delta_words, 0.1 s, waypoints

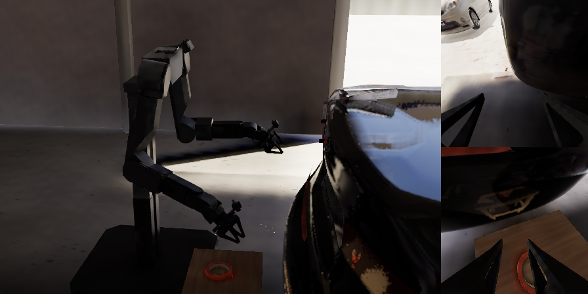R 71 957 1639, 70 61 -37, -45 -3 -89, 43. L 293 842 2304, 86 52 -2, -10 13 -99, 99. Base. Camera 1590, 0 34 94, 100 0 0

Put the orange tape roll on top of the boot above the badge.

R left 11 down 9 near 7 tipnear 1 ccw 3 close 1 B499500500
